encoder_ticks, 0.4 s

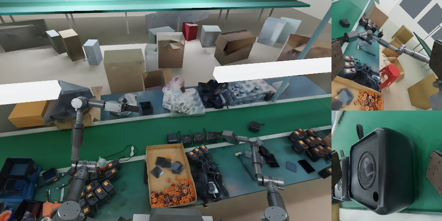R joints 143 -71 -69 -9 78 66 -28, 771 -429 47, 52 64 -56, -3 -64 -77, 78. L joints 25 79 -107 -75 -96 90 -2, 561 205 558, 0 -99 -15, -77 -10 64, 78. Camera -120 46 1252, 70 -1 -71, 2 -100 3
3678,1238,1264,1940,2938,2794,1727,78,2327,2945,825,1189,954,3069,2024,78

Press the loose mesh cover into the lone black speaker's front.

3669,1244,1261,1900,2929,2813,1765,78,2327,2945,825,1189,954,3069,2024,78
